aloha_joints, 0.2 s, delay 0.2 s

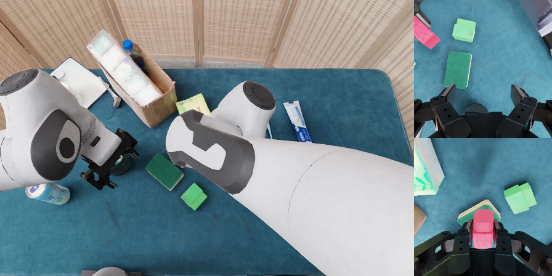R joints 55 0 -23 -147 45 147 20, 367 36 137, -10 40 -91, -95 -32 -4, 27. L joints -9 -26 10 -161 -13 124 81, 310 204 190, -17 -25 -95, -88 48 3, 78. Camera 152 -12 847, 36 2 -93, 5 -100 0
[-0.157, -0.458, 0.174, -2.806, -0.221, 2.172, 1.419, 0.92, 0.953, 0.000, -0.393, -2.567, 0.784, 2.561, 0.347, 0.32]

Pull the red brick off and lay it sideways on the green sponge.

[-0.040, -0.568, 0.191, -2.765, -0.097, 2.014, 1.358, 0.92, 0.983, 0.189, -0.325, -2.386, 0.804, 2.464, 0.268, 0.00]
